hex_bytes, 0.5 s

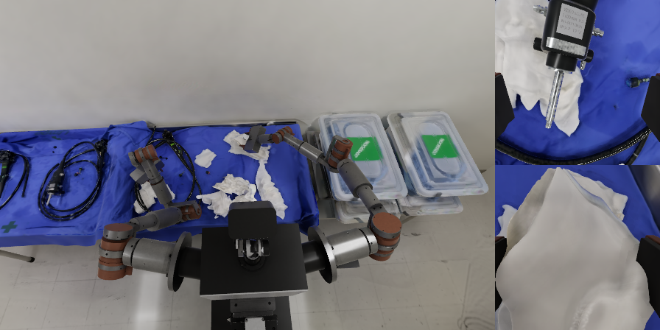R -15 1237 858, -57 70 44, 32 -31 90, 68. L -472 1177 604, -5 97 24, 71 -14 69, 72. Camera 1321, 0 87 49, 100 0 0

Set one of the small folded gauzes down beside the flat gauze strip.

8554F189C82E664A18166800800800800800800000
